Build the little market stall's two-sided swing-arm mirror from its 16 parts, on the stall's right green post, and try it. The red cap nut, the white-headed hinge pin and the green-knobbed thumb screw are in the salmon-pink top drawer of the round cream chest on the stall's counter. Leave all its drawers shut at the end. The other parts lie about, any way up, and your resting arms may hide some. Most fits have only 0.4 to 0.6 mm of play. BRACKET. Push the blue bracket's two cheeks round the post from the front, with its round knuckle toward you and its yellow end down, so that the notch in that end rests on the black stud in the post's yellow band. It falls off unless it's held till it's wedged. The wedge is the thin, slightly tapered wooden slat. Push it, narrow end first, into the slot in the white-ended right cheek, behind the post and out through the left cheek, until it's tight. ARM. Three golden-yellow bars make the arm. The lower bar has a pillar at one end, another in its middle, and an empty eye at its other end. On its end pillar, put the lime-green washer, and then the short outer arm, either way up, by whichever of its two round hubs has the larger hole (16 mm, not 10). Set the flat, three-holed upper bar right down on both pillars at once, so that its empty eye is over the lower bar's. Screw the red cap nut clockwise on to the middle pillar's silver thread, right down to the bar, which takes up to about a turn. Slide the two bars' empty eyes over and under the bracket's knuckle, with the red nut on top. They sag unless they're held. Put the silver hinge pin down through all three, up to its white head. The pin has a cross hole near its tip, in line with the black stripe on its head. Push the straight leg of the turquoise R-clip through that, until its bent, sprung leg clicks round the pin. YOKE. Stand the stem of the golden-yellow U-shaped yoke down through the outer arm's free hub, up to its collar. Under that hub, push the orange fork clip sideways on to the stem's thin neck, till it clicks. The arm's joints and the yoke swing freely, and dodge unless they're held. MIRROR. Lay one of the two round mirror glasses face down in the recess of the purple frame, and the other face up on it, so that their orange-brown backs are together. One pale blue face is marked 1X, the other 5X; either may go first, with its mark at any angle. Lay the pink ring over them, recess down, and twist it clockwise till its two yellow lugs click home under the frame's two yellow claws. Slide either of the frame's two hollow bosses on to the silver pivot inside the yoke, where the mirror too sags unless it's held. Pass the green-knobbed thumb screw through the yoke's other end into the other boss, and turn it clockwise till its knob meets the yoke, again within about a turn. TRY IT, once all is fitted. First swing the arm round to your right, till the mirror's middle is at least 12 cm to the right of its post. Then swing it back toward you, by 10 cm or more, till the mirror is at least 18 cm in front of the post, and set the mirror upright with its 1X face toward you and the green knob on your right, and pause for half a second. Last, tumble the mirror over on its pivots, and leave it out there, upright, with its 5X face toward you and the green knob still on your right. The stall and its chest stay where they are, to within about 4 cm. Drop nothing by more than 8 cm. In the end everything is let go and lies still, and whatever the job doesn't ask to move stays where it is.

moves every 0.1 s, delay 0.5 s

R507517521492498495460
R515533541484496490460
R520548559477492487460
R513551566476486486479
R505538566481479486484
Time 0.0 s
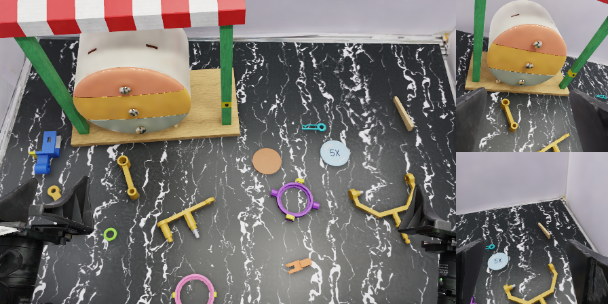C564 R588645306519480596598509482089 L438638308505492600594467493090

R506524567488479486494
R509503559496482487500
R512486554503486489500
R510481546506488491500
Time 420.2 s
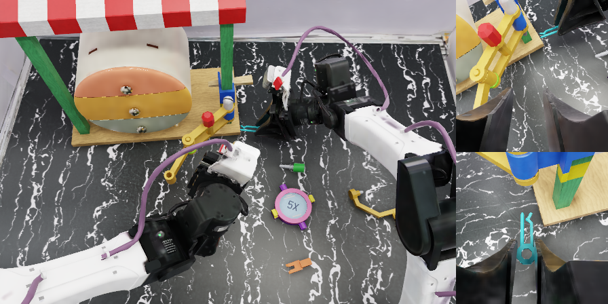C564 R516692362410540513517507598020 L502671329518525595594524476033

R495480506508499502490 L499538557513487484500
R496482504506499502490 L506537555513490484500
R497483503505499501490 L505519538511493487500
R498486503504500501490 L503503522508496490500
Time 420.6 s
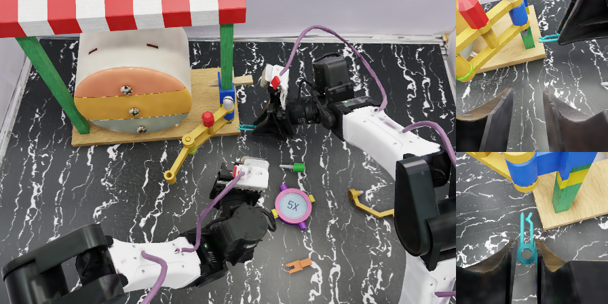C564 R516692363409540514518506598020 L504688339498511599599516501033

R499491502 L502489509506498493500
R499496501 L503486505505499494500
R500501501 L502489505504499496500
R500502501 L502490504503498496500
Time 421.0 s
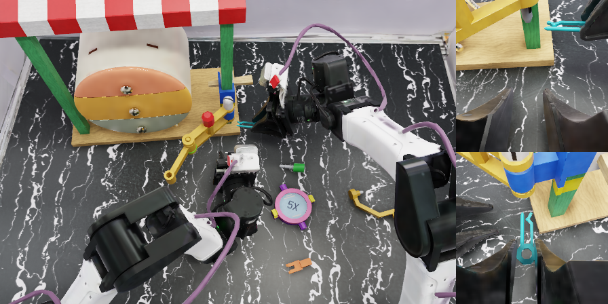C564 R515689364409539515518502598020 L504706355487505599599506513033

R500502500 L501492504503498497500
R500503500 L500495503
R501504499 L498499501
R501504499 L497502500
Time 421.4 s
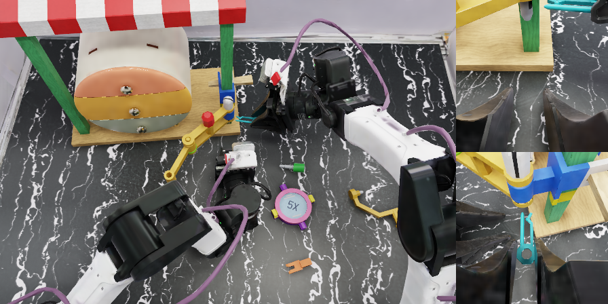C564 R515686364409537517518499598020 L504705356486503599599501514033

R501504499 L497503500
R501504499 L497503500
R500504499 L498503500
R500504499 L498503500
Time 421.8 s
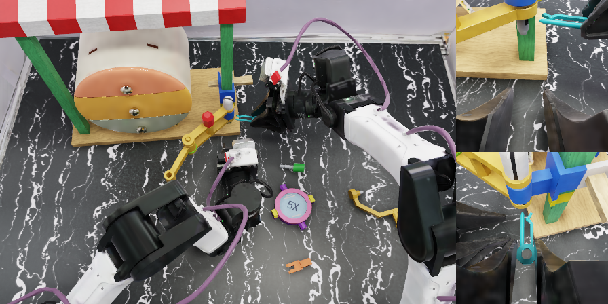C564 R514686365409537517518499598020 L505702357486500599599497514033

R500504499 L499503500
R500504499 L499503500
R501503499 L500503500
R500503499 L500503500
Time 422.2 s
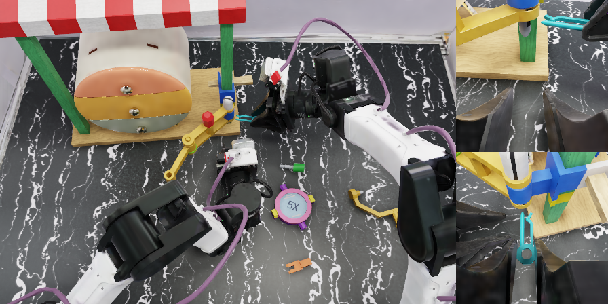C564 R514686365409537517518499598020 L505702357485500599599498515033

R500503499 L500503499
R500503499 L500503499
R500503499 L500502500
R500503499
R500503499
R500503499
R501503499
R498503499
R495504499
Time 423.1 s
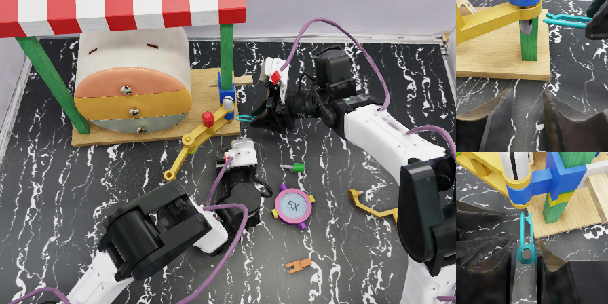C564 R514686365409537517518499598020 L504703357485500599599498515033

R494504499
R495504499
R498503501
R500502502
R501502503
R501502503
R501502502
R501501502
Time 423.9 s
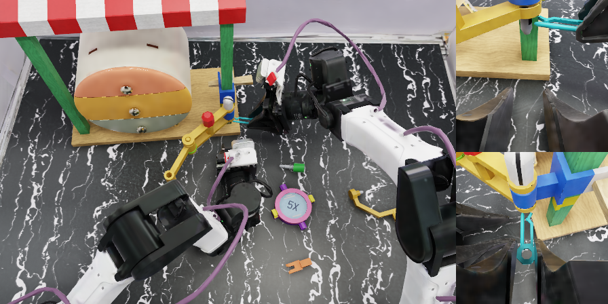C564 R513686364409538516517500598020 L504703357485500599599498515033

R501500502
hold
hold
hold
hold
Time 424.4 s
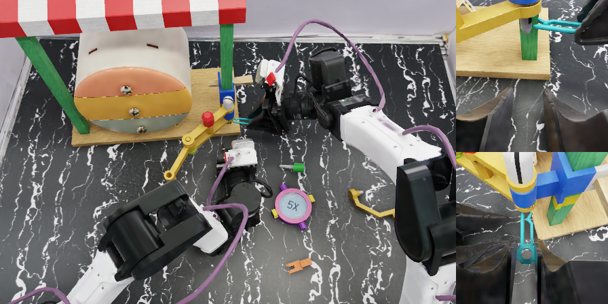C564 R513687364409538516518500598020 L504703357485500599599498515033

hold
R500501500
R499501500
hold
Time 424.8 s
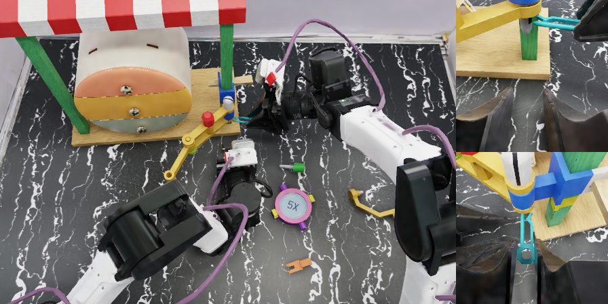C564 R513686364409537516517499598020 L504703357485500599599498515033

hold
hold
hold
hold
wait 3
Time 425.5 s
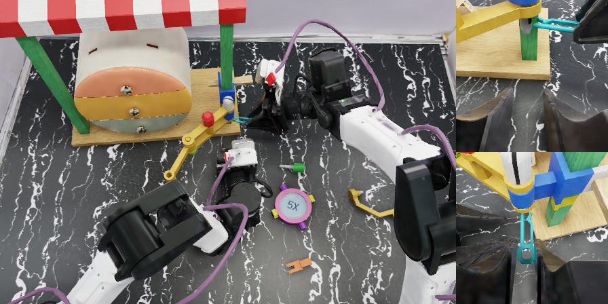C564 R513687364409538516518500598020 L504703357485500599599498515033

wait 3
R499498501
R499497502
R499497502
R499496502
R499496501
R499497501
R499497500
R499497500
R499498500
hold
hold
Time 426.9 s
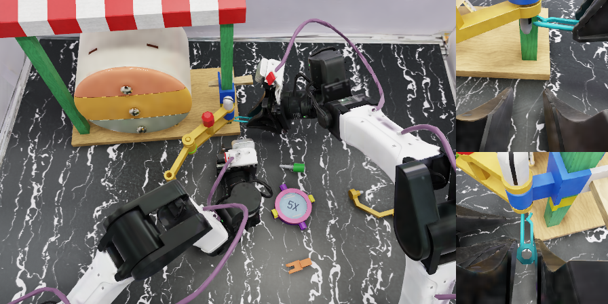C564 R512687365409538517518500598020 L504703357485500599599498515033

hold
hold
hold
R499499499
hold
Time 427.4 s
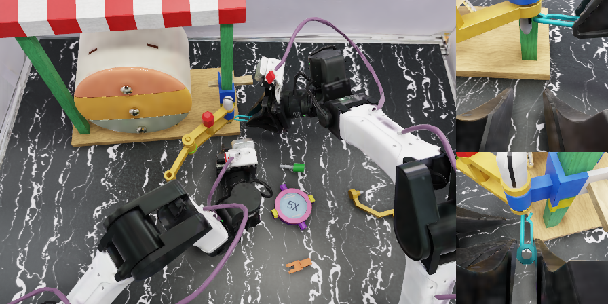C564 R512686365409538517518499598020 L504703357485500599599498515033

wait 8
R499499500
R498499500
R497499500
R496499500
R496499500
R496498500
R496498500
R496498500
R496498500
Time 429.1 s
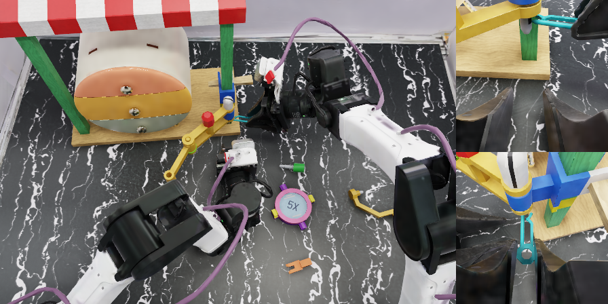C564 R512686365409538517518500598020 L504703357485500599599498515033

R497498500
R497498500
R497498500
R497498500
R497498500
R497498500
R498498500
R498498500
R498498500
R498498500
R498498500
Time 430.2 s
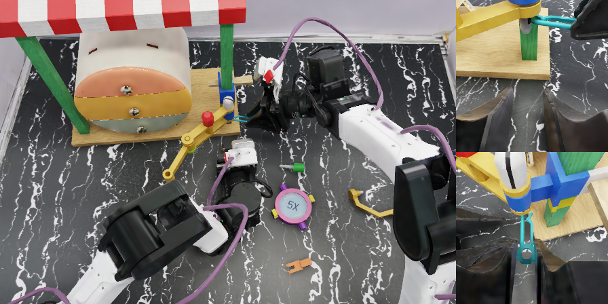C564 R512686365409539517519500598020 L504703357485500599599498515033

R498498500
R498498500
R498498500
R498499500
R499499500
hold
R499498500
R499497500
R499497500
R499496499
R499496499
R499496499
R499497500
R498497500
R498497500
R498497500
R498497500
R498497500
R498497500
R498497500
R498497500
R498497500
R504498500
R508499500
R510499500
R511499499501500502490
R513499498502501503490
R514500497503501505490
R515500496504502506490
R512499495502502504490
R509497494500502502490
R509494494
R508496494497502501490
R507497493497502500490
R508498493496502500490
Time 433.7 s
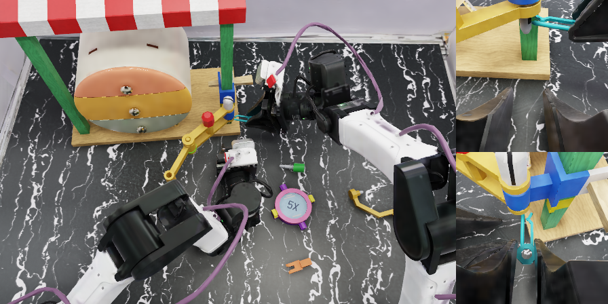C564 R512688366408535519518496598020 L504703357485500599599498515033

R509499492496502500490
R510500492495502499490
R510500492495502499490
R511501492495502499490
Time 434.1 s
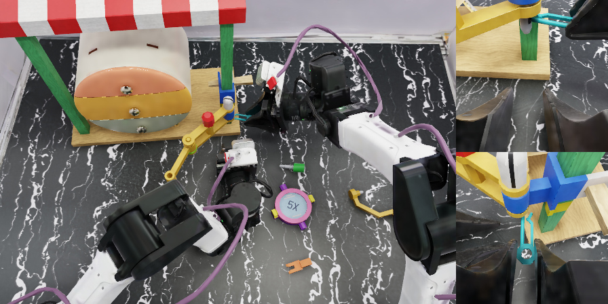C564 R511687366407532520518493598020 L504703357485500599599498515033

R511501492495502499490
R510501492495502499490
R510501492495501499490
R507503494495501499490
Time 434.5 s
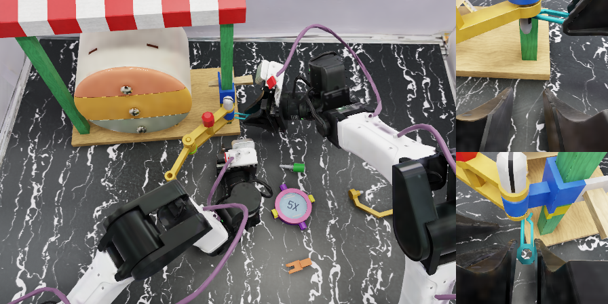C564 R511686366407532520519493598020 L504703357485500599599498515033

R505505496496500499490
R504506499
R503504503
R501503504
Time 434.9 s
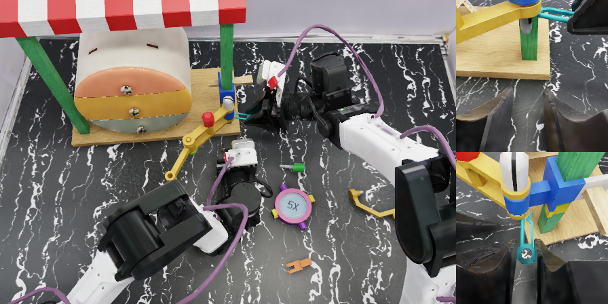C564 R512685365408532521520494598020 L504703357485500599599498515033

R501502505
R501501505
R501501505
R500501504
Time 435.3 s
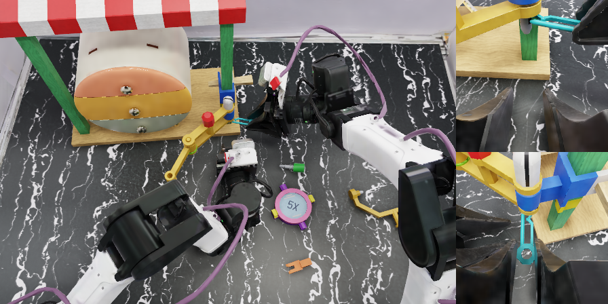C564 R512686363407533518518499598020 L504703357485500599599498515033

R500501504
R500501504
R500501504
R500501504
R500501504
R500501503
R500501502
R500501502
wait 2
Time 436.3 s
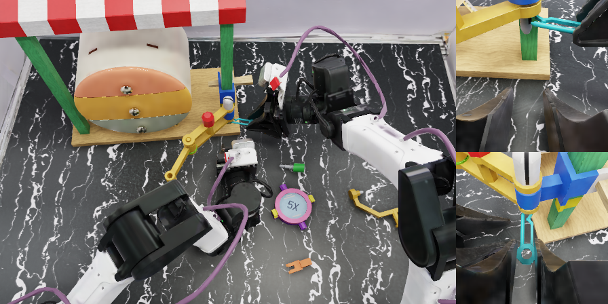C564 R512686363408533518519498598020 L504703357485500599599498515033

hold
hold
hold
hold
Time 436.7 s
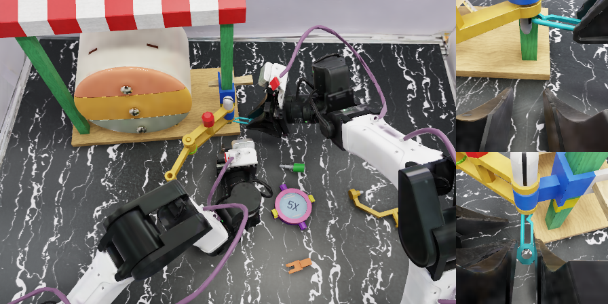C564 R513686363408533519519497598020 L504703357485500599599498515033

hold
hold
R500498503
R501497505
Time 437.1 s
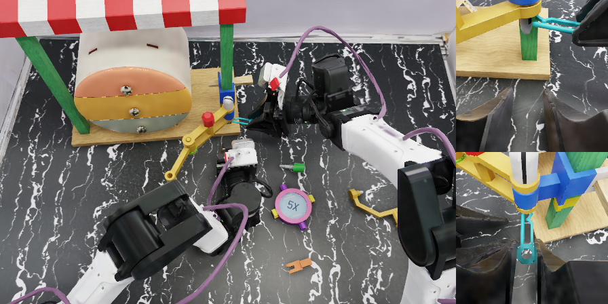C564 R513687363408533519519497598020 L504703357485500599599498515033

R501497504
hold
R502501499
R501502498
R501501498
R501502498
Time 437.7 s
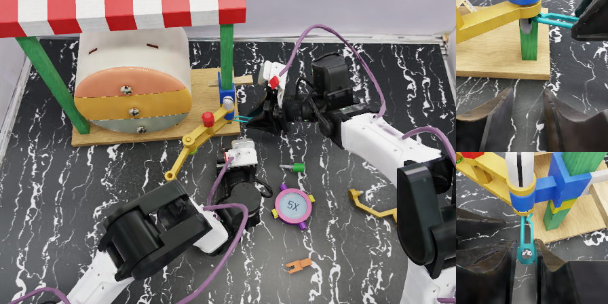C564 R512686365408533519519496598020 L504703357485500599599498515033

R501501498
R501501498
R501501498
hold
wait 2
